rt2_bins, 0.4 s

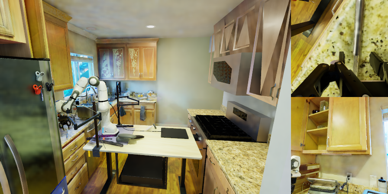R 390 192 83, -14 -9 -99, 81 56 -16, 42. Camera -694 1546 772, 12 -97 -20, -99 -12 0

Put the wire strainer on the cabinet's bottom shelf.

0 133 124 96 128 128 132 142
